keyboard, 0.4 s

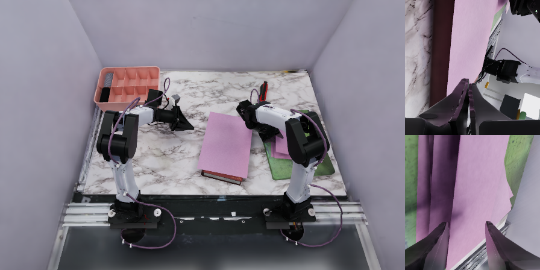R 342 872 490, 70 68 23, 67 -73 12, 34. L -39 842 523, 91 41 10, 40 -91 8, 0. Camera 946, 1 87 49, 100 -1 0

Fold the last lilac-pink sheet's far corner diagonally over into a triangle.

R> a17 r34 s8 i6 e3 j4 x1
